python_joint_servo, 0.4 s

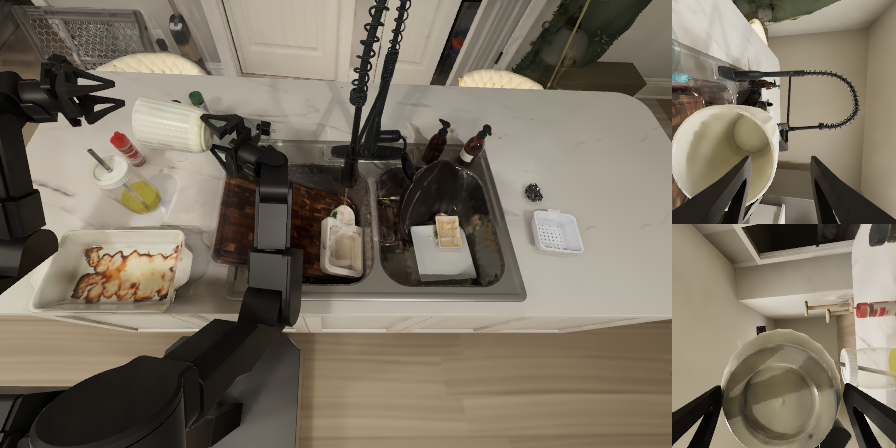R joints -34 14 -1 -86 -114 -31 60, 666 -138 274, 44 89 15, -2 17 -98, 92. L joints 54 -6 -11 87 93 50 -67, 681 27 363, 32 -93 -17, -1 -18 98, 45. Torso joints 15. Base. Camera 191 -409 792, 44 -3 -90, 0 -100 4
right.servo_j([-0.593, 0.237, -0.015, -1.495, -1.989, -0.537, 1.056])
right.gripper.move(0.092)
left.servo_j([0.936, -0.104, -0.192, 1.520, 1.620, 0.867, -1.172])
left.gripper.move(0.045)
torso.move(0.015)
base.move(0.000, 0.000, 0.000)

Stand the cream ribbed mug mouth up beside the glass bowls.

right.servo_j([-0.602, 0.236, -0.017, -1.496, -1.989, -0.536, 1.056])
right.gripper.move(0.051)
left.gripper.move(0.044)
base.move(0.000, 0.000, 0.001)
